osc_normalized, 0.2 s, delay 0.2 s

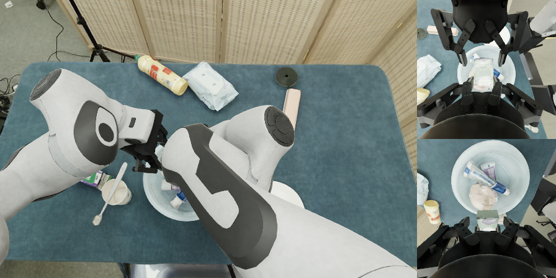R 430 73 203, 4 53 -85, -100 9 1, 85. L 431 123 202, -4 -47 -88, -100 8 0, 46. Camera 234 -8 851, 37 4 -93, 11 -99 0

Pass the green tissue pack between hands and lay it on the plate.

[-0.002, 0.003, 0.000, 0.000, 0.000, 0.002, -0.06, -0.004, -0.001, 0.006, 0.000, 0.000, 0.000, 0.87]
